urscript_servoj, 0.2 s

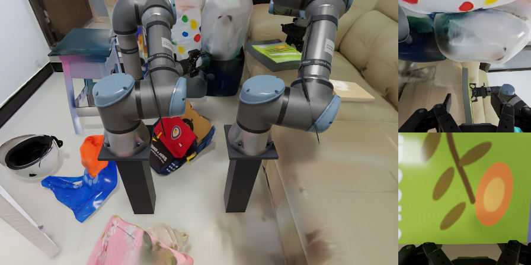R joints -109 -148 -53 -69 90 -125, 735 -607 8, 0 0 -100, 97 26 -1, 88. L joints -83 -161 -108 89 32 -87, 595 -75 37, 64 -77 0, -4 -4 100, 74. Camera -554 -7 589, 73 -3 -69, -3 -100 2
servoj([-1.9095, -2.5825, -0.9303, -1.2057, 1.5643, -2.1738]) # right
rq_move(0) # right
servoj([-1.4409, -2.8085, -1.8857, 1.5473, 0.5624, -1.5233]) # left
rq_move(40) # left

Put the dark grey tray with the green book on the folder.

servoj([-1.8709, -2.5146, -1.0607, -1.1359, 1.5680, -2.1539]) # right
servoj([-1.6375, -2.8633, -1.6245, 1.3453, 0.5498, -1.5730]) # left
